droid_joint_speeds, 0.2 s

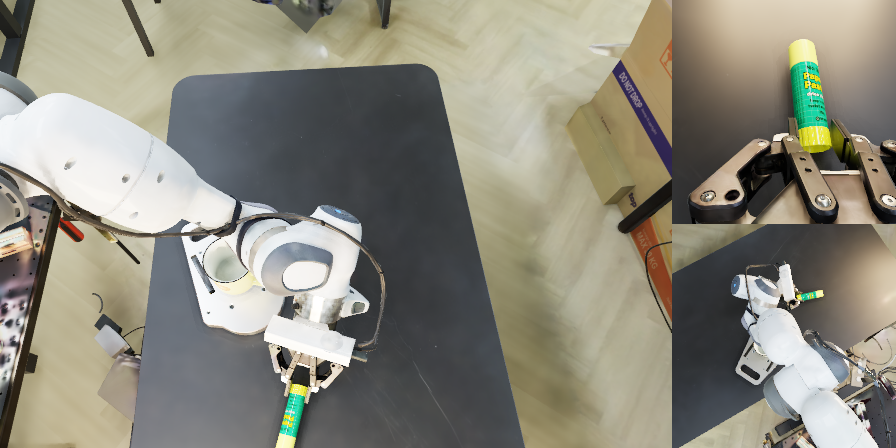R joints 8 72 -13 -71 -33 118 -47, 632 -169 25, -26 -66 -70, -94 35 2, 30. Camera 691 -291 907, 3 46 -89, 100 -7 0

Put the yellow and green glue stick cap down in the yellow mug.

[0.01, 0.01, -0.02, 0.01, 0.01, -0.01, -0.01, 1.00]
